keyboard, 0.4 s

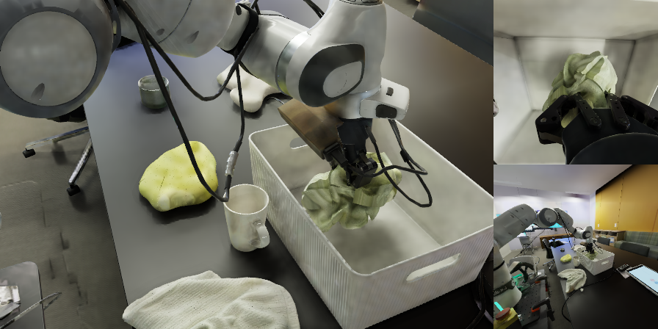R 177 574 689, 6 100 3, -42 0 91, 44. Camera 695, 0 61 79, 100 0 0

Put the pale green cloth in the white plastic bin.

> f25 z40
